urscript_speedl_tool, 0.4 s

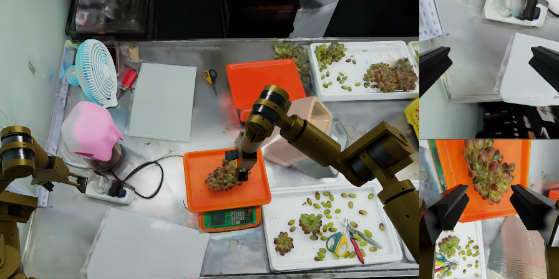R 114 1049 433, -3 99 15, -3 -15 99, 53. L -429 1102 367, -1 100 -1, 100 1 -4, 91. Camera 1335, 2 89 45, 100 -2 0

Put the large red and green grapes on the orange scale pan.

halt
